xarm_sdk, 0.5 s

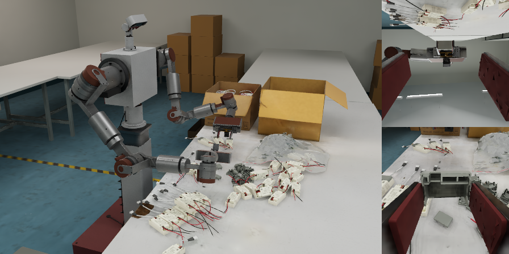R 520 -141 163, -13 92 -36, 99 14 -1, 39. L 497 71 180, 10 -97 -22, 99 10 1, 59. Camera 944 -1676 885, -32 88 -34, 94 34 0
right.set_servo_cartesian([519.8, -141.3, 162.6, -177.7, -68.8, 95.8])
right.set_gripper_position(391)
left.set_servo_cartesian([497.3, 71.0, 179.6, 176.9, 77.5, 92.9])
left.set_gripper_position(601)

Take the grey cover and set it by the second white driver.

right.set_servo_cartesian([497.1, -26.5, 168.9, -127.3, -88.6, 48.4])
right.set_gripper_position(0)
left.set_servo_cartesian([487.7, 29.6, 176.2, 181.2, 82.1, 102.1])
left.set_gripper_position(594)
